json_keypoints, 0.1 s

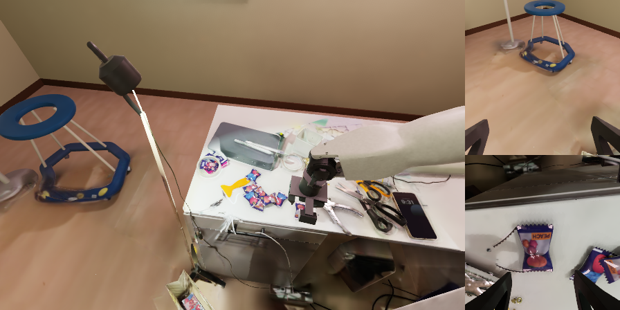R 327 -399 58, 3 -4 -100, 81 58 0, 55. L 440 249 87, 93 0 -36, -1 -100 -2, 89. Base. Head -40 48. Camera 185 8 697, 51 -43 -74, -64 -76 0
{"right": {"points": [323.7, -394.8, 177.8, 296.3, -421.0, 57.8, 357.6, -377.3, 57.9]}, "left": {"points": [328.1, 249.2, 130.9, 439.2, 194.0, 86.2, 440.7, 303.3, 88.5]}, "base": [0.0, 0.0, 0.000], "head": [-0.703, 0.840]}

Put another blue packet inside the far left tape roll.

{"right": {"points": [323.4, -394.5, 176.4, 295.7, -420.9, 56.4, 357.7, -376.6, 56.5]}}
